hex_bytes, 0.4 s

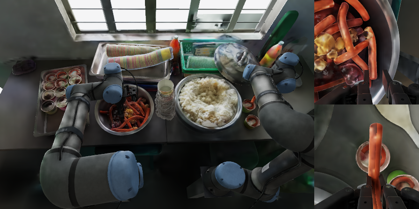R 629 906 618, -1 100 1, 68 1 -73, 11. L -185 894 463, 3 96 -27, 19 -28 -94, 22. Camera 1081, 1 86 52, 100 -1 0

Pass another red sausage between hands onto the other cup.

80A7F88017FC7FA80CFF27EB80B90B7FC7FF80AC1C
